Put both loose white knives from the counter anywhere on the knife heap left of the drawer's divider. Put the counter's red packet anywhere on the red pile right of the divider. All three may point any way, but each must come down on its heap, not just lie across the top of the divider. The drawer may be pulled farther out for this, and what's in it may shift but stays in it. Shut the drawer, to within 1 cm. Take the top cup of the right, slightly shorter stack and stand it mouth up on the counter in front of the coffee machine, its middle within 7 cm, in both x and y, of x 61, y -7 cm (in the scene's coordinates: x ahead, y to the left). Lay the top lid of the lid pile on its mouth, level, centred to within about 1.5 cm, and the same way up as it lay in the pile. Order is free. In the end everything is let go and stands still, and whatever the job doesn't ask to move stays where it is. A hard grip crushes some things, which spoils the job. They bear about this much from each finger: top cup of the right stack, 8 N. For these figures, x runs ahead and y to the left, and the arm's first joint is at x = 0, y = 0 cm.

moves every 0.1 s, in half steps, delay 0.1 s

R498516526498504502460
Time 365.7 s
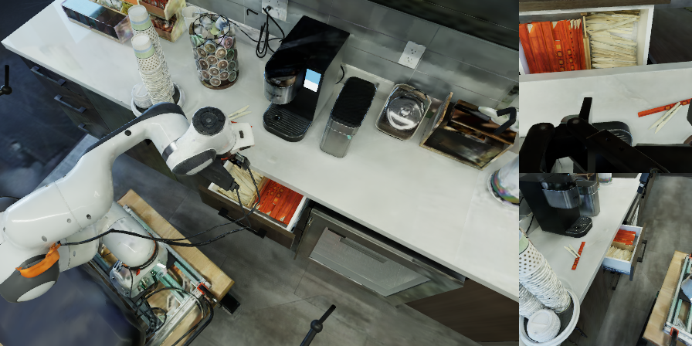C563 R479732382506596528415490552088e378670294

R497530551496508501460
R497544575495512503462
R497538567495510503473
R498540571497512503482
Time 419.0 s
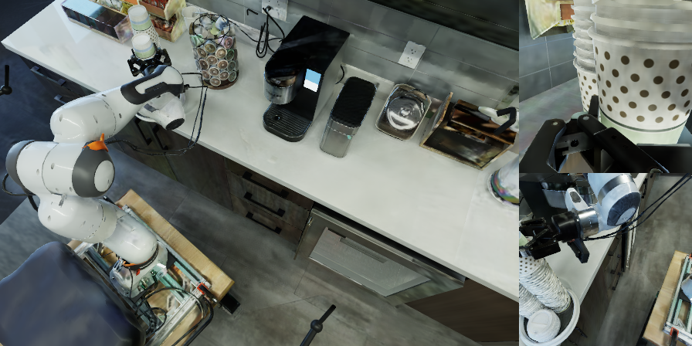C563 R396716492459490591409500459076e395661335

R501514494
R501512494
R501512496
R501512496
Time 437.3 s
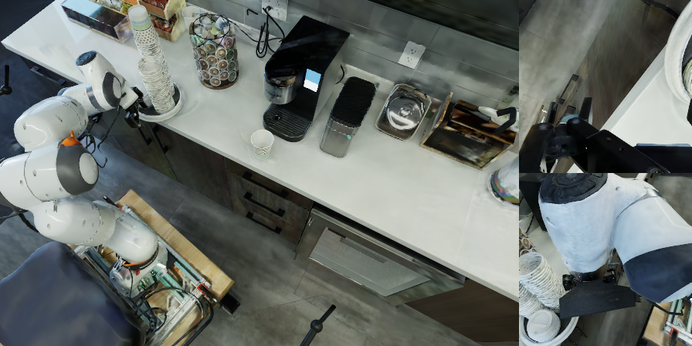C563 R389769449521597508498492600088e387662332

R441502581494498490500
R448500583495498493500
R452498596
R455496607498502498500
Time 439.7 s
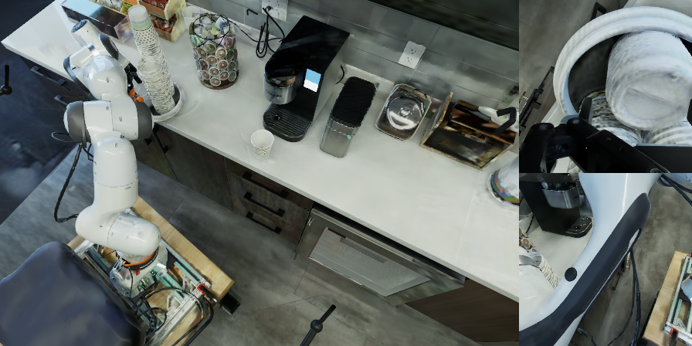C563 R375779492530596500492503600088e402685384

R504492528505498497500
R502488525505498497500
R502488525505498497500
R504488526505498497500
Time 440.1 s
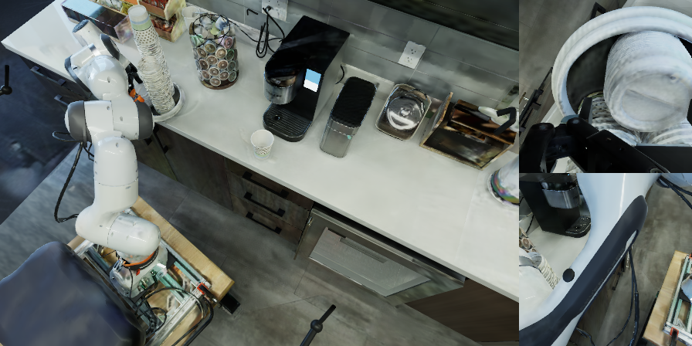C563 R376780493529596500492502600088e402686385

R503490521
R503496513
R501498506
hold
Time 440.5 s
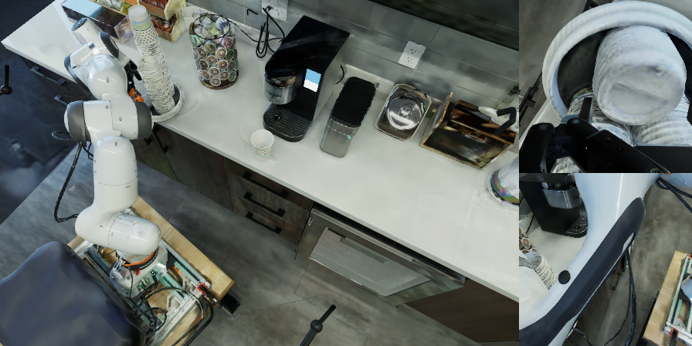C563 R376778495530595502491501600088e401686386

hold
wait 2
R502508498
R505514497
R504522499
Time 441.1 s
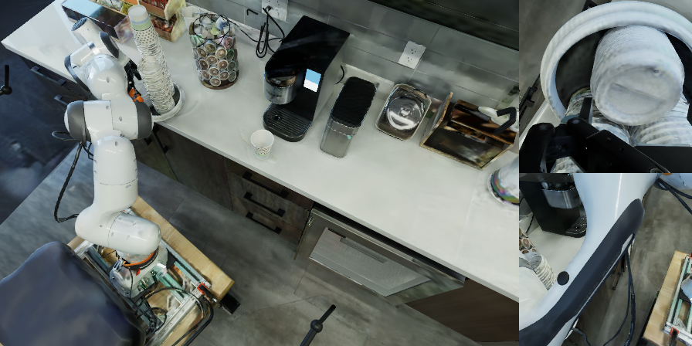C563 R376779496530595502491501600088e401687386

R504528499
R500530498
R498532500
R498522502
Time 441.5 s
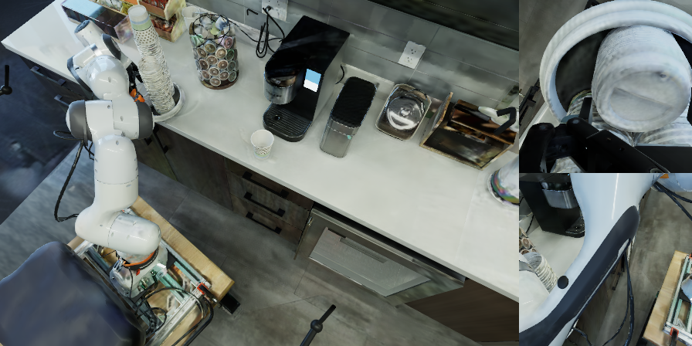C563 R377782495531595501491502600088e401688387

R496514501
R496508501
R496504501
R498504502
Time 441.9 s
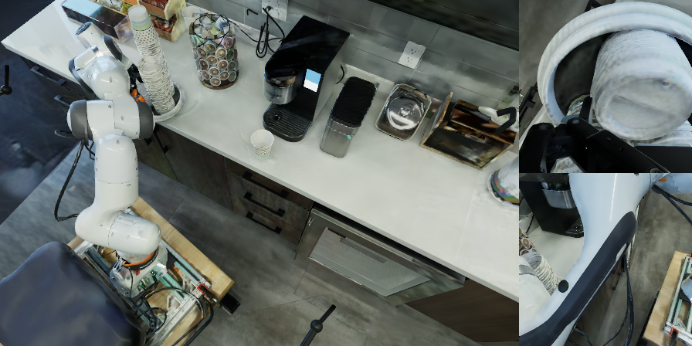C563 R377784496531595500491503600088e401689388

R498504500
R498504498504502499481
R499504496504502499481
R501500494502502498484
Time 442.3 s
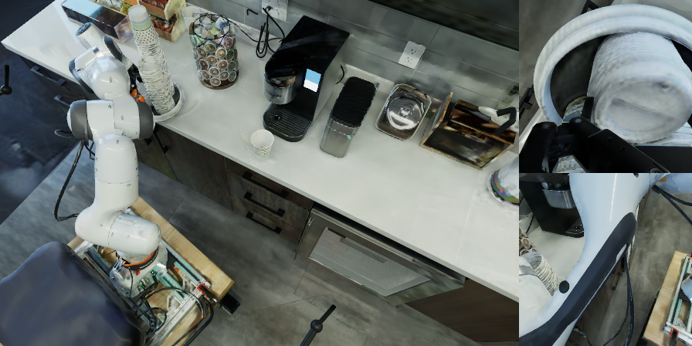C563 R376784496531595502490501600083e401689388

R501500494502502500489
R501500494502502500489
R501500494500502500489
R501500494
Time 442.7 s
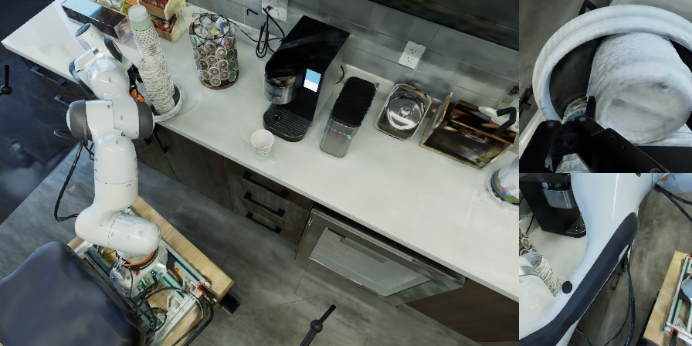C563 R376784496531595503491500600080e401688387

R501500494
R501500496
hold
R500484498
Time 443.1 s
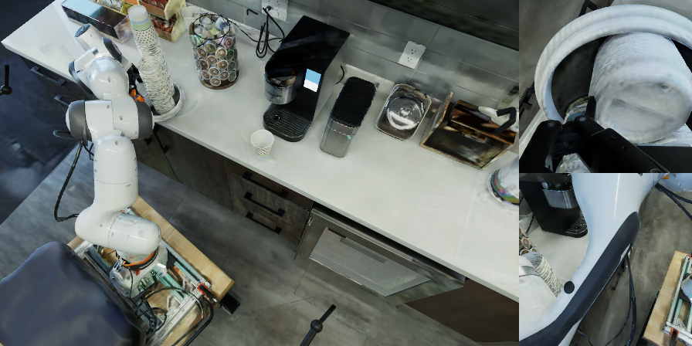C563 R377784496531595503491500600080e401687387

R498468498
R488446497
R477424495
R477434495
R478452497
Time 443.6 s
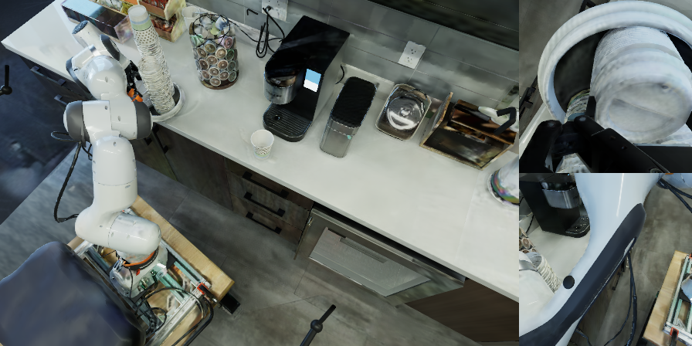C563 R376781496531595504492499600080e401686385

R484472498
R489486502
R491490502
R491492504
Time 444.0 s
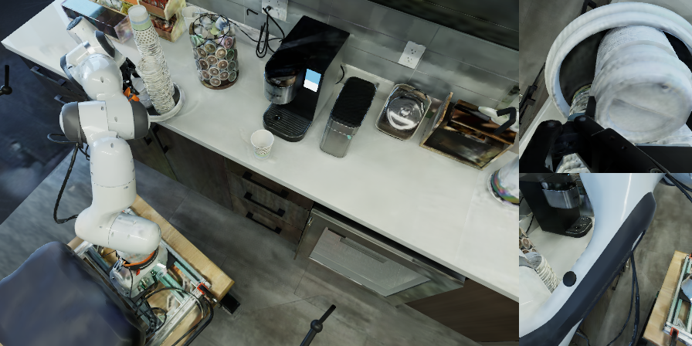C563 R375775495532595504493499600080e399685384

R490494506
R492500506
R495504505
R497506503
